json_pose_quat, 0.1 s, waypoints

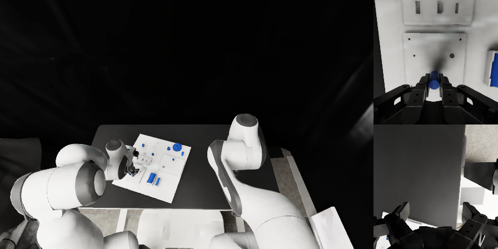R 334 -258 313, 0 0 -100, -100 3 0, 85. L 433 278 52, 2 0 -100, -34 -94 -1, 15. Camera -62 -61 1132, 62 0 -79, -3 -100 -2
{"right": {"position": [0.334, -0.258, 0.313], "rotation": [0.003, -0.695, 0.719, -0.001], "gripper": 0.085}, "left": {"position": [0.433, 0.278, 0.052], "rotation": [0.003, -0.985, 0.170, -0.011], "gripper": 0.015}}

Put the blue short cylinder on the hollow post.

{"left": {"rotation": [-0.002, -0.985, 0.170, -0.007], "gripper": 0.000}}
